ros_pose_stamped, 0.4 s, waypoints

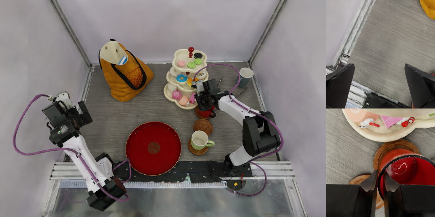R 329 -178 84, 46 28 -84, 51 -86 -1, 7. L 178 418 248, 69 33 -65, 43 -90 -1, 86. Camera -185 -6 963, 50 4 -86, 1 -100 -4
right_pose: {position: {x: 0.3288, y: -0.1780, z: 0.0844}, orientation: {x: -0.925, y: -0.255, z: -0.272, w: 0.079}}
right_gripper: {position: 0.0067}
left_pose: {position: {x: 0.1783, y: 0.4179, z: 0.2477}, orientation: {x: -0.886, y: -0.197, z: -0.410, w: 0.094}}
left_gripper: {position: 0.0859}

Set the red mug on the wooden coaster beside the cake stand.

right_pose: {position: {x: 0.3367, y: -0.1738, z: 0.0808}, orientation: {x: -0.919, y: -0.247, z: -0.296, w: 0.078}}
right_gripper: {position: 0.0000}
left_pose: {position: {x: 0.1782, y: 0.4177, z: 0.2477}, orientation: {x: -0.885, y: -0.197, z: -0.410, w: 0.094}}
